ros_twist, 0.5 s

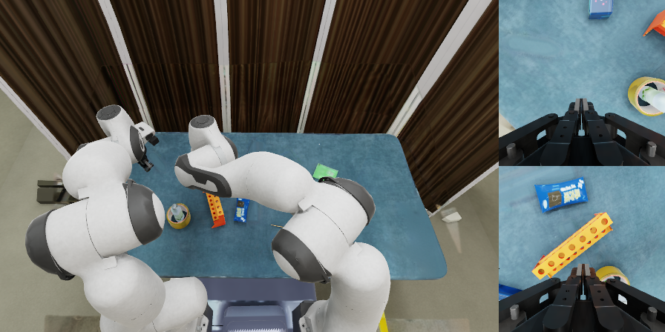R 429 172 192, -9 5 -99, -93 35 11, 1. L 508 419 194, 7 -3 -100, -63 -77 -2, 2. Camera -91 20 1133, 55 0 -84, 1 -100 1

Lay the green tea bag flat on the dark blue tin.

right_twist: {linear: {x: 0.038, y: -0.133, z: 0.012}, angular: {x: 0.04, y: 0.09, z: -0.02}}
right_gripper: {position: 0.000}
left_twist: {linear: {x: 0.024, y: -0.132, z: -0.023}, angular: {x: -0.08, y: -0.06, z: 0.36}}
left_gripper: {position: 0.000}
